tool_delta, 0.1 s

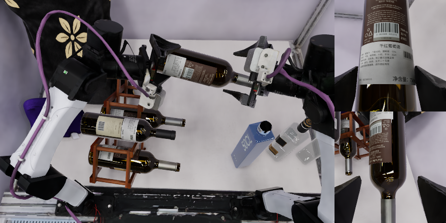R 141 512 360, -86 26 43, 27 -49 83, 84. L 1 538 413, 93 34 15, -27 90 -35, 74. Camera 981, -2 89 45, 100 2 0

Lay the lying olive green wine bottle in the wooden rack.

R495505508497499498501 L500499499500499500459
